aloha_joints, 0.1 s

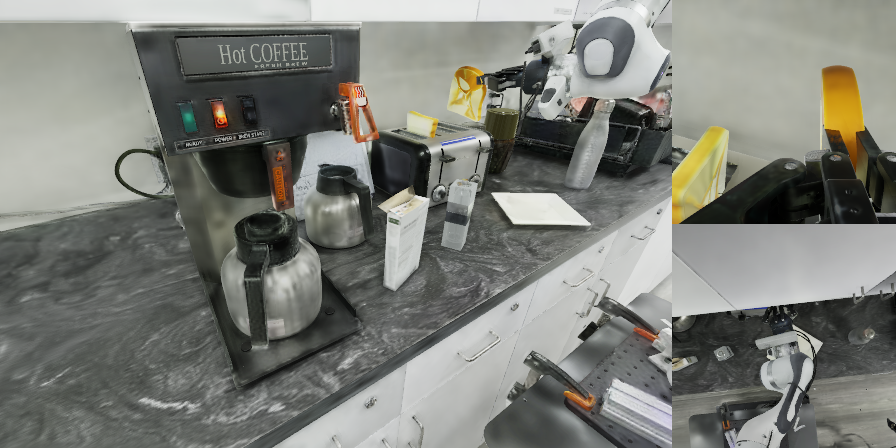R joints -25 -4 4 -134 137 137 20, 641 -163 329, 99 12 -8, 13 -97 21, 11. Camera 49 634 426, 75 -43 -49, -51 -86 -3
[-0.442, -0.078, 0.070, -2.342, 2.383, 2.398, 0.347, 0.12]

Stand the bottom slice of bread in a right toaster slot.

[-0.428, 0.014, 0.082, -2.240, 2.435, 2.460, 0.415, 0.00]
